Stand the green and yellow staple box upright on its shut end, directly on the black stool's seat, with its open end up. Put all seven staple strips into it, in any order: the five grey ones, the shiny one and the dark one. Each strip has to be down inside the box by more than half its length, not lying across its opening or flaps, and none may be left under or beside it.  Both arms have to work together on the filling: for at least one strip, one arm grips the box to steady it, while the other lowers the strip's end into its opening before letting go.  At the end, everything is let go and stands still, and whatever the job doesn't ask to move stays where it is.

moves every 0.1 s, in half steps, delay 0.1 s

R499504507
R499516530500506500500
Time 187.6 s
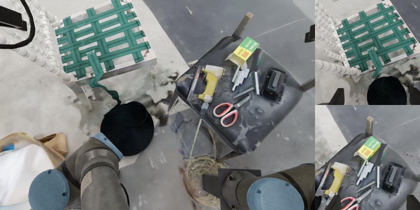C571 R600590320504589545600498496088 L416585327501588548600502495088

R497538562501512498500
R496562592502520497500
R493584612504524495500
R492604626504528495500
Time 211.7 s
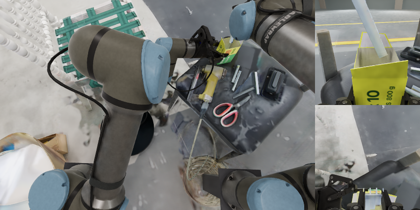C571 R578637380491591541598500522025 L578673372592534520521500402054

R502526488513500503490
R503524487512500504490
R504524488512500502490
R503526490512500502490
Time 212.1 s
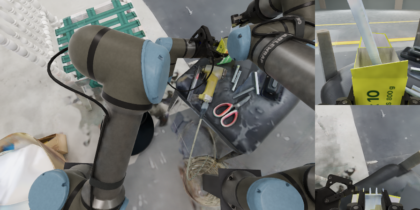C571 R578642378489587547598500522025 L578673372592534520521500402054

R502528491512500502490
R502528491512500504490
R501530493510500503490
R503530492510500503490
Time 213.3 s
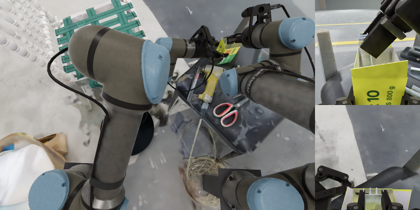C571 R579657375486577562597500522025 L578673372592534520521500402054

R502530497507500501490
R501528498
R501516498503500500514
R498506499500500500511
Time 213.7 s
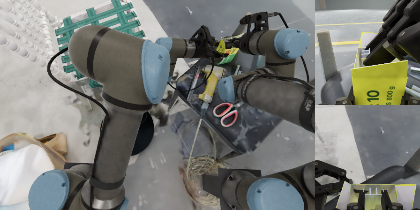C571 R579662375486575565598500522025 L578673372592534520521500402054

R500500500500500500511
R500500500500500500506
R501488496
R502476494
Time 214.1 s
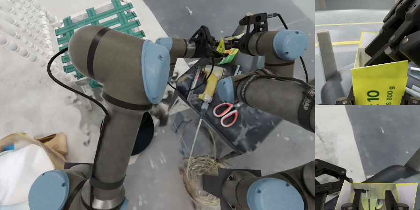C571 R579662375486575565597500522036 L578673372592534520521500402054

R504470488502508501500
R508472486503514500500
R512476482506522499500
R515480478508524499500
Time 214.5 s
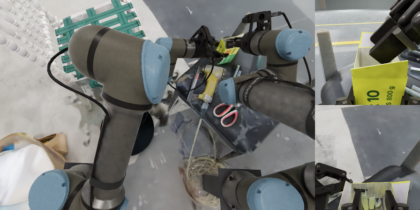C571 R580657372490574567599499515036 L578673372592534520521500402054

R516482477510528500500
R516480477510528500500
R515478478507530501500
R515478478507528501500
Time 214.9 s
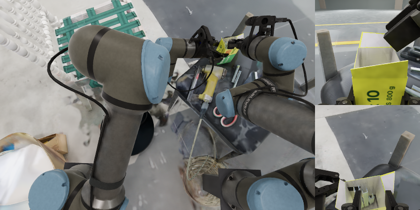C571 R583653368503570572600499497036 L578673372592534520521500402054

R516480477507528501500
R516482477508528499500
R514482476508530499500
R514482476508530499500
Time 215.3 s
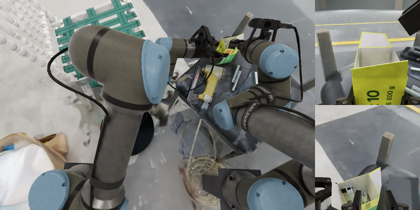C571 R586650364516566573598499479036 L578673372592534520521500402054

R511488483506518499500
R505494494503506500500
hold
hold
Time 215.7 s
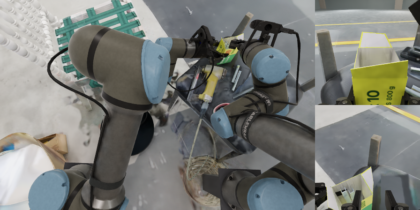C571 R587648363522564574596500472036 L578673372592534520521500402054

hold
hold
R499518489500504500500
R494554462499510502500
R492594430499516502500
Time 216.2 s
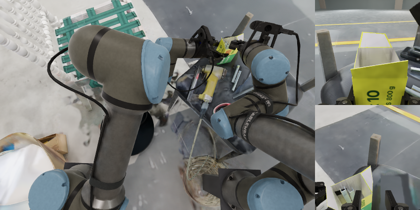C571 R587652360524564573595500470036 L578673372592534520521500402054

R500612403500520500500
R514602396504520498500
R522574408507516498500
R518540438507510498500
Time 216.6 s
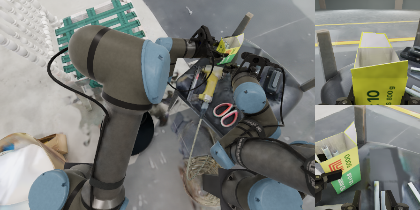C571 R588670343532563571591500458036 L578673372592534520521500402054

R510514472
R501502493
hold
hold
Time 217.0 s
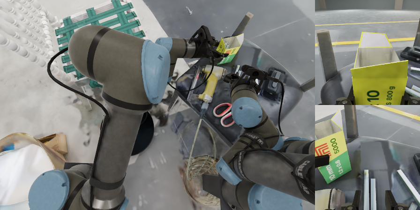C571 R589672339534562571590500457036 L578673372592534520521500402054

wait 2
R500510500
R500522500
R500528500
R500528500
R500528500
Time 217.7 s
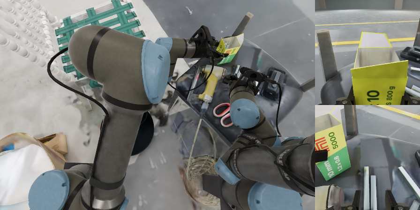C571 R590676339534562571590500457036 L578673372592534520521500402054

R500530500
R500530500
R499528502
R502526507
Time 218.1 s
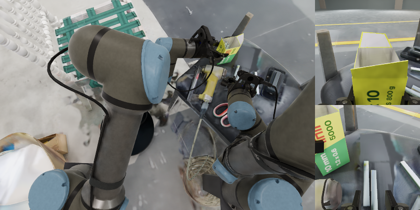C571 R590681339534562571590500457036 L578673372592534520521500402054

R506524512
R507524513
R506522512
R504520508
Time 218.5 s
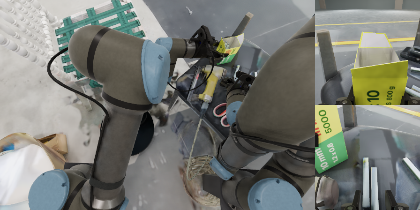C571 R590686341534562571590500457036 L578673372592534520521500402054

R502516507
R500510503500500500464
R500504503500500500464
R499500502500500500464
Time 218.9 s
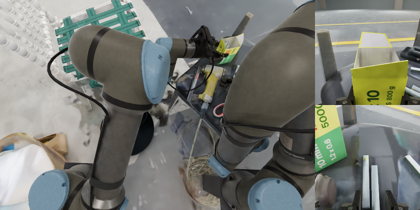C571 R591688342534562571590500457020 L578673372592534520521500402054

R499500502500500500480
R500488500499498502483
R500476500497498500483
R498468499488492503483
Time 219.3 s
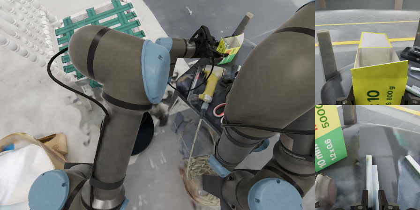C571 R591686342533562571590500457017 L578673372592534520521500402054

R498470496479488504490
R498468496471482508490
R498470496468480508490
R498468496465480508490
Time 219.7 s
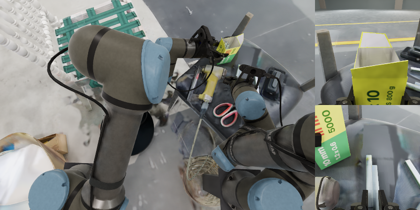C571 R591681341525574562594496467017 L578673372592534520521500402054

R499470494467480507490
R498468493467480507490
R499468494467480507490
R497468495467480507490
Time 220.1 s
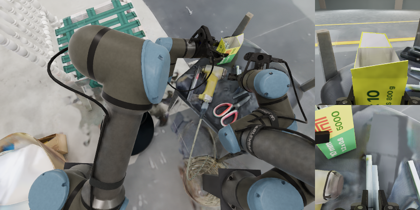C571 R590676339515587547598494480017 L578673372592534520521500402054

R499468494467480507490
R498470493465480508490
R499468494465480508490
R500478497478486505490
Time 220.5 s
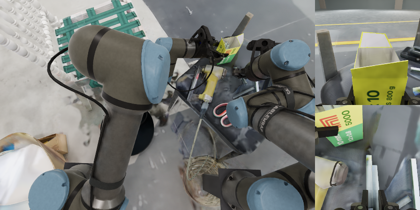C571 R590671338505596528600496493017 L578673372592534520521500402054

R500488500493494502490
hold
hold
hold
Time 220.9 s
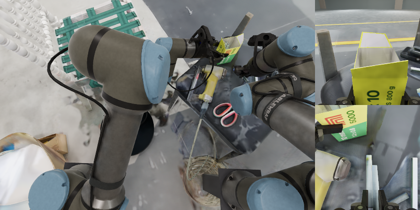C571 R590669338504597525600497496017 L578673372592534520521500402054

hold
R492470517502490501490
R477398545505470504490
R467328568508452506490
R471332556508456506490
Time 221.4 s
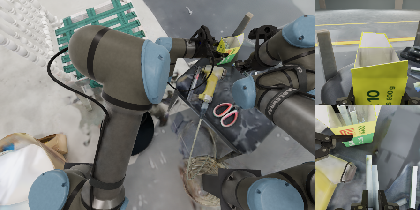C571 R586654345498596527599499512017 L578673372592534520521500402054

R486408527505476504490
R498476506502494501490
hold
hold
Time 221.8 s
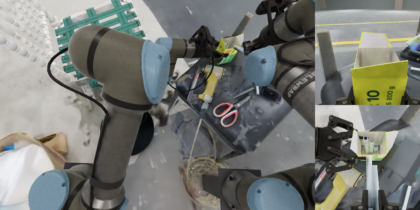C571 R585643348494596529598500522017 L578673372592534520521500402054

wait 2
R498496509493500499490
R496490518485500496490
R493486525479500494490
R493486525479500494490
R493488525478500495490
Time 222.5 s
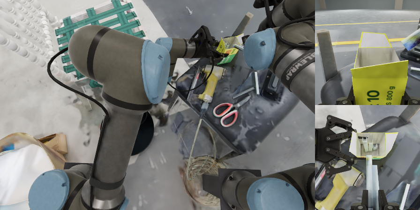C571 R584641352497598518598499522017 L578673372592534520521500402054

R494490526477500494490
R493494528475500496490
R495494529477500494490
R492496529475500496490
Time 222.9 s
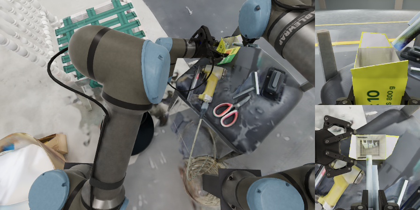C571 R583639356499600504598500522017 L578673372592534520521500402054

R493496528474500494490
R493500528472500493490
R494502526472500493490
R496512525477500494490
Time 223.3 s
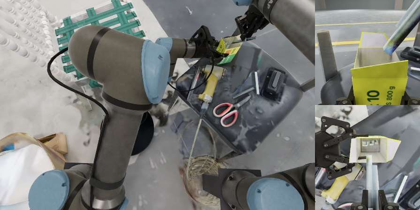C571 R582639361504599487598499522017 L578673372592534520521500402054

R494518521480500497490
R496526515482500496490
R496526515482500496490
R496528515482500496490
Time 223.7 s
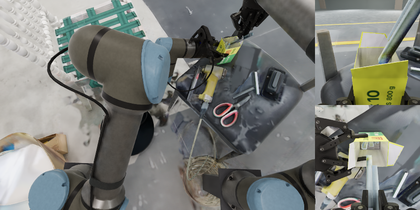C571 R581643364506597475598499522017 L578673372592534520521500402054

R496526515482500496490
R497526513481500495490
R497526513481500495490
R497528513478500495490
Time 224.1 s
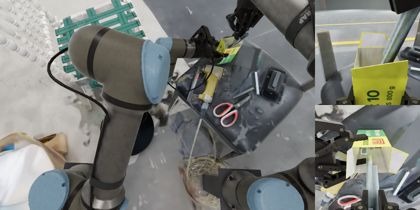C571 R581647367509593464598499522017 L578673372592534520521500402054

R496528512478500495490
R496528512478500495490
R497526513478500495490
R497528513478500495490
